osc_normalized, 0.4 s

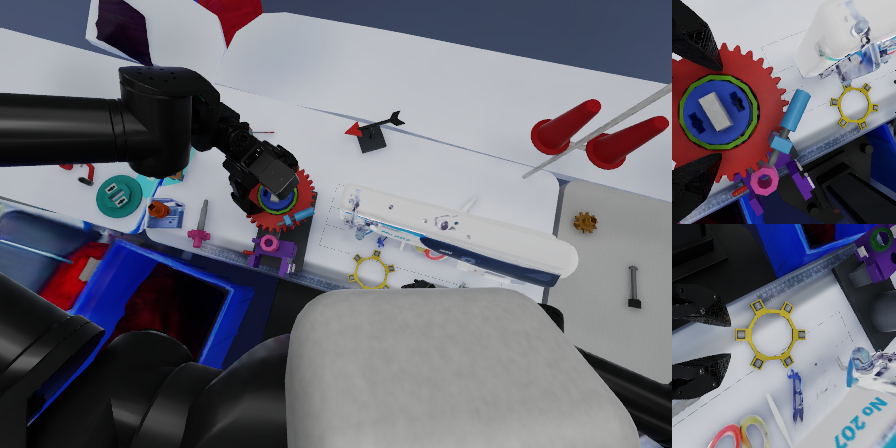R 179 -91 59, 28 41 -87, 83 -56 0, 32. L 320 232 169, -11 -23 -97, -89 45 -1, 91. Camera 149 58 863, 20 5 -98, 24 -97 0

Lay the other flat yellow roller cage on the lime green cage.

[-0.022, 0.015, -0.012, 0.011, -0.004, 0.007, 0.30, 0.000, 0.000, 0.000, 0.000, 0.000, 0.000, -1.00]
